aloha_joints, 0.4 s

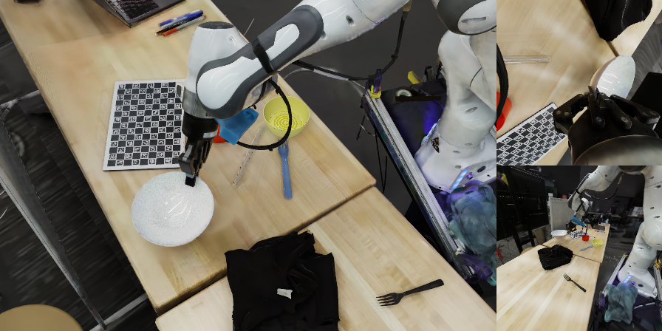R joints 14 20 -24 -119 53 141 -12, 631 -46 101, 29 35 -89, 54 71 46, 8. Camera 681 569 1030, -16 -55 -82, -96 28 0
[0.236, 0.342, -0.421, -2.081, 0.919, 2.454, -0.205, 0.09]

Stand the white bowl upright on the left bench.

[0.254, 0.299, -0.441, -2.100, 0.873, 2.423, -0.144, 0.00]
